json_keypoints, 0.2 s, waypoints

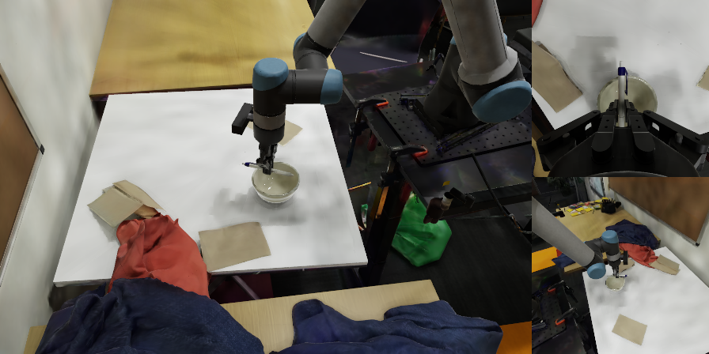R 519 -7 115, 1 -1 -100, -56 -83 1, 10. Camera 758 761 912, -20 -66 -72, -96 29 0
{"arm": {"points": [518.5, -5.4, 235.4, 527.7, 5.6, 115.3, 510.7, -19.3, 115.5]}}

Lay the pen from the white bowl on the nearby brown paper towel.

{"arm": {"points": [522.3, -7.2, 240.3, 527.5, 0.4, 120.2, 516.3, -16.1, 120.3]}}
